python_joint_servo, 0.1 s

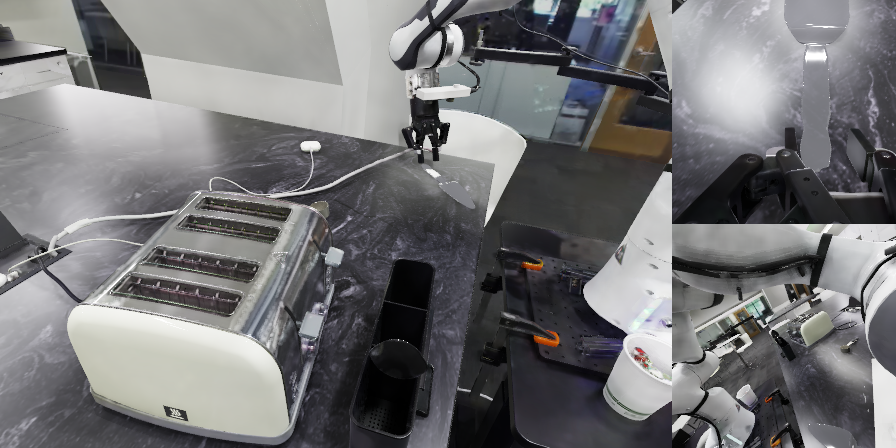R joints -27 36 -18 -98 14 106 1, 413 -364 34, -28 34 -90, 80 60 -3, 43. Camera 383 631 464, 23 -79 -57, -95 -30 4
arm.servo_j([-0.475, 0.623, -0.319, -1.704, 0.238, 1.846, 0.017])
arm.gripper.move(0.043)

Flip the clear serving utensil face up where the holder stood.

arm.servo_j([-0.494, 0.624, -0.309, -1.694, 0.258, 1.839, -0.005])
arm.gripper.move(0.042)
